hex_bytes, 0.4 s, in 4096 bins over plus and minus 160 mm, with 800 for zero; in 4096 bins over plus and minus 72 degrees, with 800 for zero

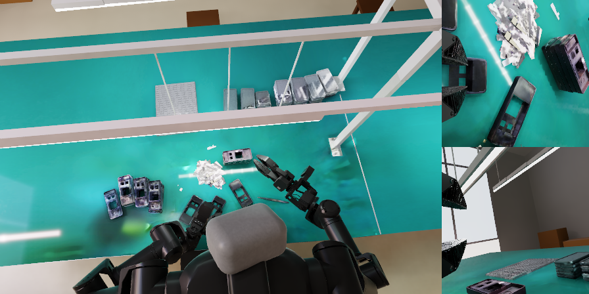R 138 1114 398, -76 -9 65, -19 98 -9, 39. L -37 1261 231, 35 71 61, 87 0 -50, 26. Camera 1290, -1 93 38, 100 1 0

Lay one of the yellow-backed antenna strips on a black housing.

80080080080080080091B8347FD7C38007F9800D35
